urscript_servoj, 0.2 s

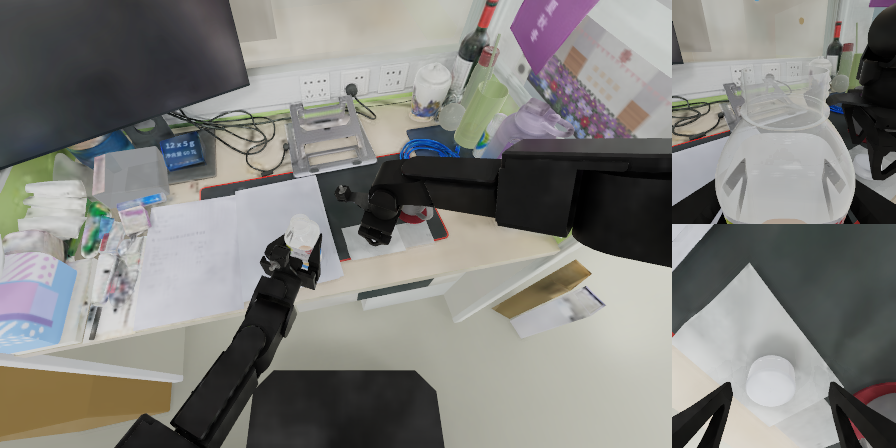R joints -56 16 98 -62 -60 11 59, 556 -72 33, 1 0 -100, 92 -39 1, 74. L joints -9 -10 -25 84 7 6 18, 498 87 107, 95 -31 0, -31 -95 -1, 55. Torso joints 20. Base. Camera 220 24 629, 50 0 -86, 0 -100 0
servoj([-0.9776, 0.2802, 1.7147, -1.0734, -1.0401, 0.1896, 1.0338]) # right
rq_move(66) # right
servoj([-0.1489, -0.1687, -0.4379, 1.4736, 0.1176, 0.1104, 0.3071]) # left
rq_move(115) # left
set_torso([0.020])
set_base([0.000, 0.000, 0.0000])

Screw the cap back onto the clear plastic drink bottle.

servoj([-0.9714, 0.2737, 1.7180, -1.0543, -1.0367, 0.1963, 1.0232]) # right
rq_move(61) # right
servoj([-0.1513, -0.1669, -0.4376, 1.4740, 0.1181, 0.1107, 0.3062]) # left
rq_move(217) # left
set_base([0.000, 0.000, -0.0002])
